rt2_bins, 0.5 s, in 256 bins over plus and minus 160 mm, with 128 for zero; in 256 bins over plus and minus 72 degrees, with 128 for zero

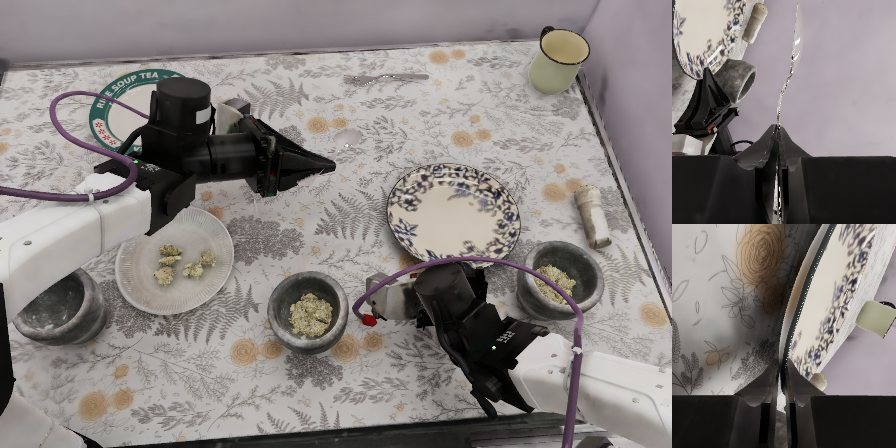R 295 -188 39, 77 6 -63, 63 3 78, 4. L 372 13 197, 37 -86 -35, 47 -15 87, 2. Camera -11 -11 746, 47 1 -88, 2 -100 0

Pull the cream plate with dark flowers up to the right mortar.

0 129 130 130 129 127 128 255 128 128 128 128 128 128 255
